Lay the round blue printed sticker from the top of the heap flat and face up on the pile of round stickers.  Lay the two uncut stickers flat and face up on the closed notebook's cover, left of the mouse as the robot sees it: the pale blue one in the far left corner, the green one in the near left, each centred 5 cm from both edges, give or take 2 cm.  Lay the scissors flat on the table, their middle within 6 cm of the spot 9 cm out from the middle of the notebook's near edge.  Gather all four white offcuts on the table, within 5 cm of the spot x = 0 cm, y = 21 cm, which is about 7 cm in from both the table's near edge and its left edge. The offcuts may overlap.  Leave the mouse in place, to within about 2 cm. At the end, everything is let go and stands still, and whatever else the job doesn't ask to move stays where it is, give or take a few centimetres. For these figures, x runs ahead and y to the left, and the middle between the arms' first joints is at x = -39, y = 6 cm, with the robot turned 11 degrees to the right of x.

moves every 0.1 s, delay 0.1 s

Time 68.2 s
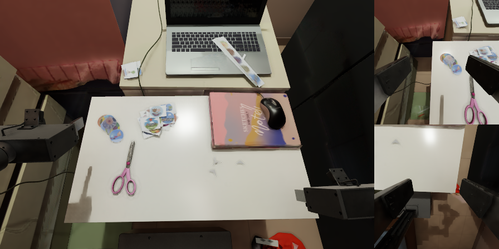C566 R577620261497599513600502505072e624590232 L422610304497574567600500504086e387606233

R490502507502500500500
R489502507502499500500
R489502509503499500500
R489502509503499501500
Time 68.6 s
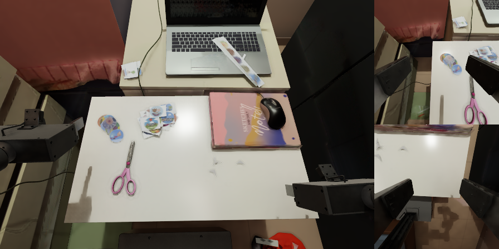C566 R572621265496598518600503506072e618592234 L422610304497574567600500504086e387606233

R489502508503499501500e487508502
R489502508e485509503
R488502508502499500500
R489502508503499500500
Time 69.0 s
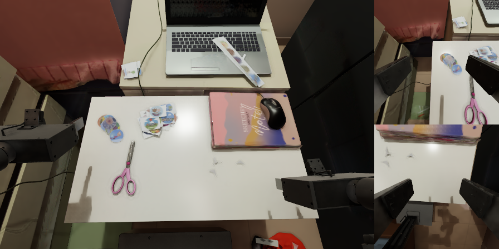C566 R567621269495598522600504508072e614595235 L422610304497574567600500504086e387606233

R490502508503499501500
R490502508503499501500e488508500
R489503508503500500500e485509501
R488503508503500500500
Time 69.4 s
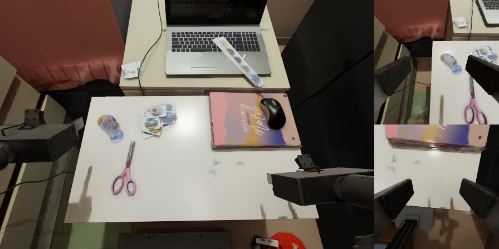C566 R562622272493596526599504509072e611596236 L422610304497574567600500504086e387606233

R488502508503499500500
R489502508502499501500
R489502508502499501500e486508500
R489502508503499500500e484510499
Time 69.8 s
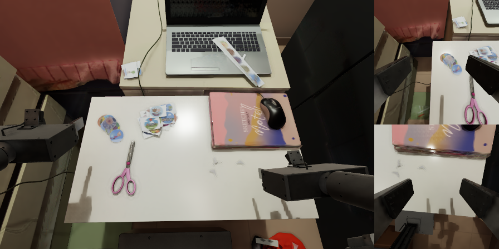C566 R557623276493595530599504511072e607597236 L422610304497574567600500504086e387606233

R489502507503499500500
R489502508503499501500
R489502509
R489502508502500500500e486506499
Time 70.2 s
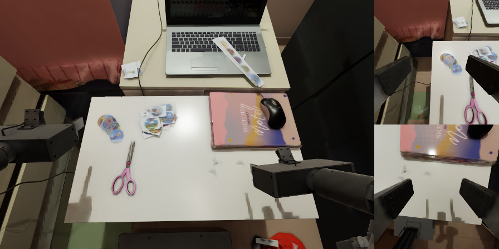C566 R553624279492594533599504512072e603600236 L422610304497574567600500504086e387606233

R488502508503499500500e485508498
R488502508503499501500
R489502508503500501500
R489502508503499500500
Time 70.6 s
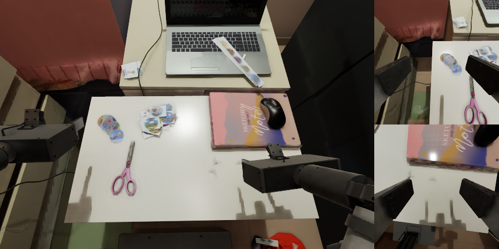C566 R548625282491592537599505513072e598602236 L422610304497574567600500504086e387606233

R489502508
R490502508503499500500e488506498
R489502508503499501500e487508496
R488503508502500501500
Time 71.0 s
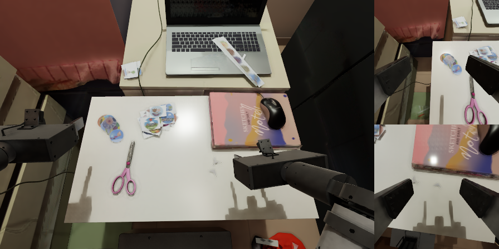C566 R544626286490591541599504515072e595603235 L422610304497574567600500504086e387606233

R489502508503500500500
R489502508503499500500
R488502508503499501500
R489502508503499501500
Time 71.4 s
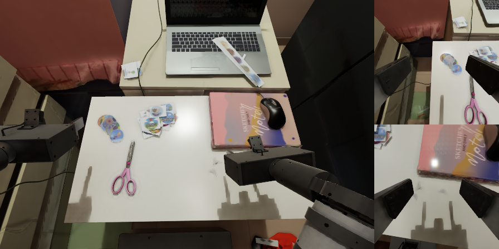C566 R539627289490589544599504515072e593603235 L422610304497574567600500504086e387606233

R490502508e490504498
R489501508502499500500e489504498
R489502508503499500500
R489502508503500501500
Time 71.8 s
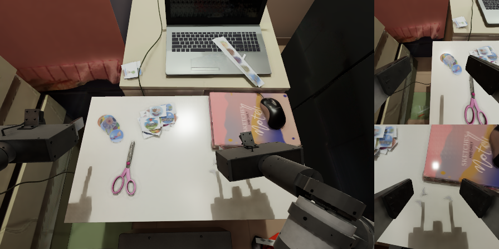C566 R534628293488587547598504517072e589604235 L422610304497574567600500504086e387606233

R489502508503500501500
R489502508503499500500
R489502508503499500500
R489502508503499500500
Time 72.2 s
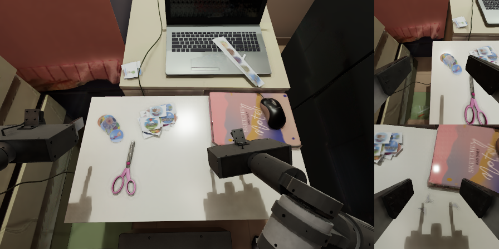C566 R530629296487585551598504518072e587605234 L422610304497574567600500504086e387606233

R489502508
R489502508502499501500
R489501508503499501500
R489502508503500500500
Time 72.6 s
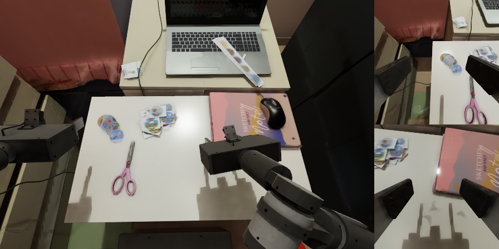C566 R524630300486583554598504520072e585604235 L422610304497574567600500504086e387606233

R489502508503500500500
R489502508503499501500
R489502508503499501500
R489502508503499500500
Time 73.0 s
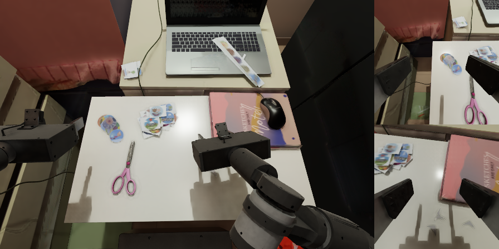C566 R520630303485581557598504520072e583604234 L422610304497574567600500504086e387606233

R489501508
R489501508502499501500
R489501508503499501500
R489502508503499500500
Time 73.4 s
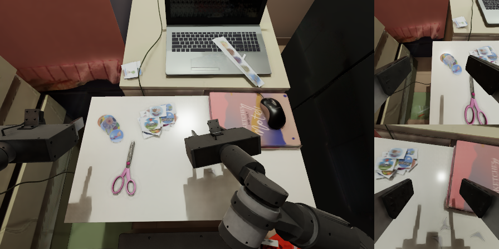C566 R515631307483578560597504522072e581604235 L422610304497574567600500504086e387606233

R488502508503499500500
R489502508503500501500
R489502508503500501500
R488501509503499500500
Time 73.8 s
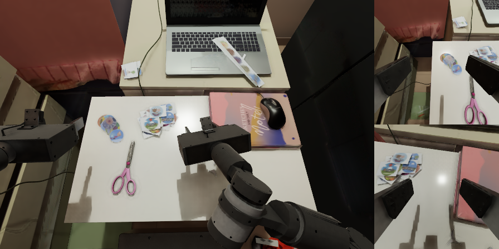C566 R510632310482575564597503523072e579603235 L422610304497574567600500504086e387606233

R489501508503499500500
R490502507503499501500
R489502508
R489502508502499500500e496494504
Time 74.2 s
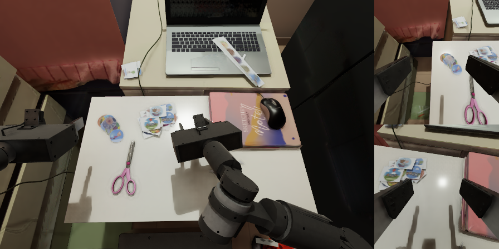C566 R506633314481572566597503524072e576603235 L422610304497574567600500504086e387606233

R488501508503499500500
R489502508503499500500
R488501508503499501500
R488501508503499501500
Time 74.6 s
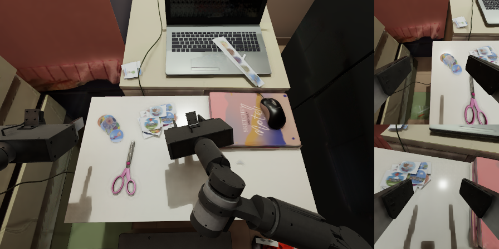C566 R501634317480570569597502526072e574601235 L422610304497574567600500504086e387606233

R489502508503499500500
R489502508503500500500
R489501508503500501500
R488501508503499501500e495493503
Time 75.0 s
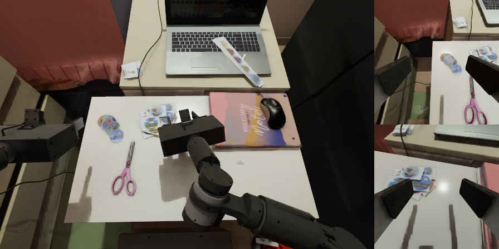C566 R496635321479567572596502527072e570600235 L422610304497574567600500504086e387606233

R489501508503499500500e495492504
R490501508503499500500
R489502508
R489502508502499500500
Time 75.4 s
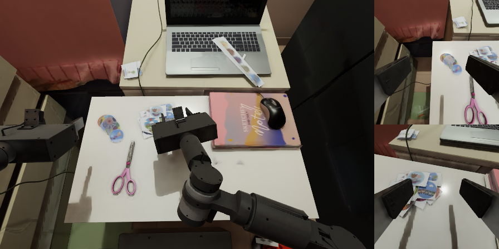C566 R491636324478563574596501528072e568598236 L422610304497574567600500504086e387606233

R488501507503499501500
R490501507503499501500
R491501506
R492501505502500500500
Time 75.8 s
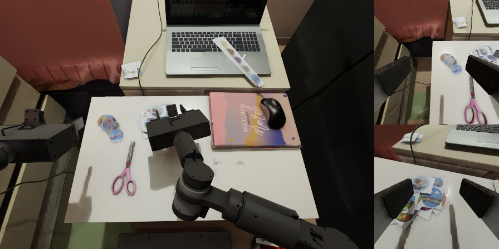C566 R487637327476561576596501529072e564597235 L422610304497574567600500504086e387606233

R492500505
R494501504501499500500e496494502
R494501504502499501500e498494502
R495500504
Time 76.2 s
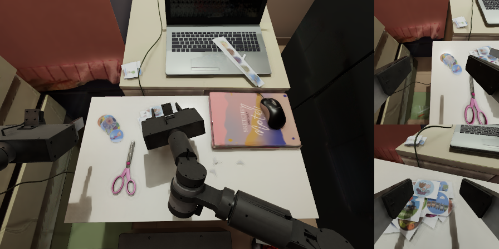C566 R483637329475558577595501530072e561595235 L422610304497574567600500504086e387606233

R496500504
R496500503501500500500
R496501502
R496501502
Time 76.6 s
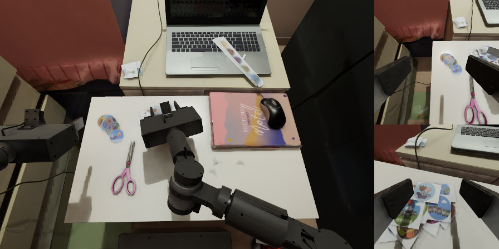C566 R482637331475557578595501530072e559594235 L422610304497574567600500504086e387606233

R497500502501500500500
R497500502
R497500502
R497500501501499500500
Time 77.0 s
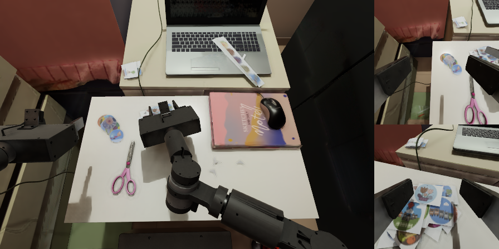C566 R481638332475556579595500530071e557594234 L422610304497574567600500504086e387606233

R498500502e501496503
R498500502e500495503
R498500502
R498500501
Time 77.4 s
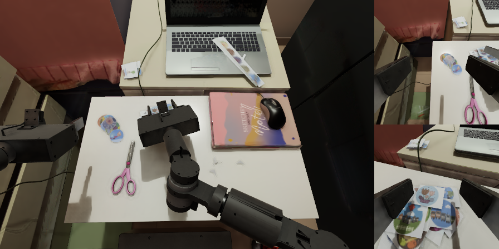C566 R480638332475556579595500531071e557592235 L422610304497574567600500504086e387606233

R498500501
R498500501501500500500
R498500501
R498500501
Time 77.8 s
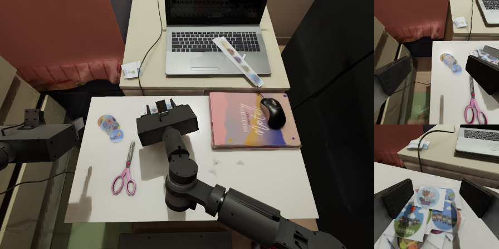C566 R479638333475555579595500531071e556592234 L422610304497574567600500504086e387606233

R497500501
R498500501
hold
hold
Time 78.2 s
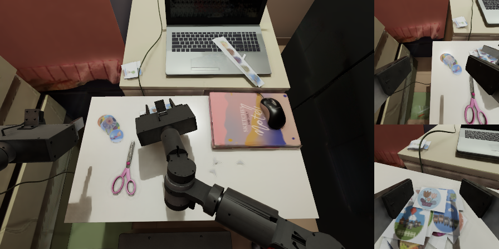C566 R478638333475555580595499531071e554591234 L422610304497574567600500504086e387606233

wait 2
R498502500
R497504499
R497505499e499500499
R497504499
